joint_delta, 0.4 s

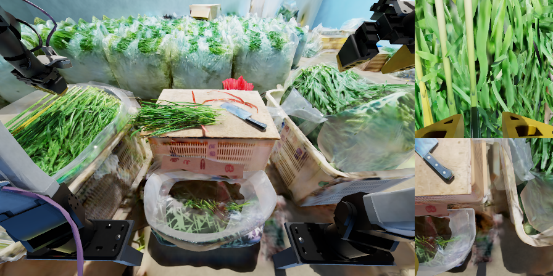R joints -14 76 98 -84 -7 -12, 270 -346 695, 47 1 -88, -1 -100 -2, 93. L joints 32 113 111 -70 4 41, 383 527 570, 30 10 -95, -14 -98 -15, 22. Camera -78 6 801, 72 0 -69, 1 -100 1

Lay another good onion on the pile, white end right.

L505532503517500504499
